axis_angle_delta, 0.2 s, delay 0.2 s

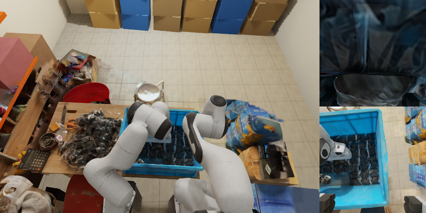R 323 -217 479, 0 2 -100, -5 -100 -2, 78. L 365 22 47, -51 -3 -86, 6 -100 0, 73. Camera -123 -11 1382, 53 3 -85, 11 -99 3

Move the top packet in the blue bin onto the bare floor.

left position: 0.0 0.0 0.0; gripper: 6.0
